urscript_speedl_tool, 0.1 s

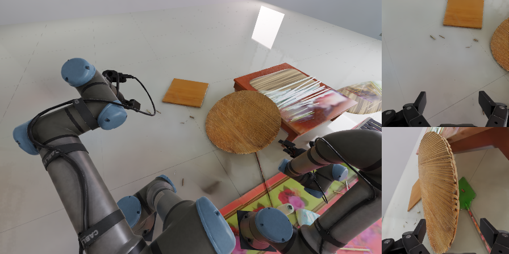R 591 816 528, -32 49 81, 61 76 -21, 88. L -281 486 500, 3 88 48, 100 0 -7, 88. Camera 1035, 1 77 64, 100 -1 0

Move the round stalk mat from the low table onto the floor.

speedl(in_tool([0.009, 0.043, 0.248, 0.67, 0.00, -0.02]), a=5) # right
rq_move(0) # right
speedl(in_tool([0.000, 0.000, 0.000, 0.00, 0.00, 0.00]), a=5) # left
rq_move(0) # left
